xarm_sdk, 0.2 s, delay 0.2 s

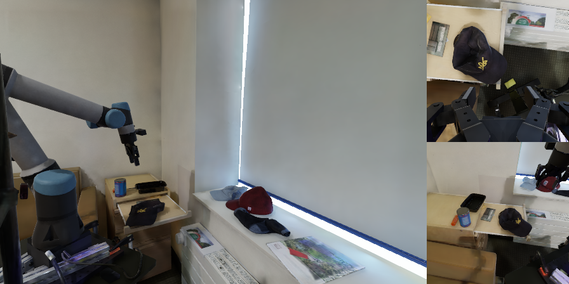R 370 21 318, 19 -8 -98, -43 -90 -1, 68. Camera -388 -806 554, 89 44 -12, 45 -89 2
arm.set_servo_cartesian([369.9, 20.6, 318.0, -179.6, -12.1, -25.6])
arm.set_gripper_position(680)

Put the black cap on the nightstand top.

arm.set_servo_cartesian([417.9, 37.4, 197.8, -185.8, -26.4, -3.9])
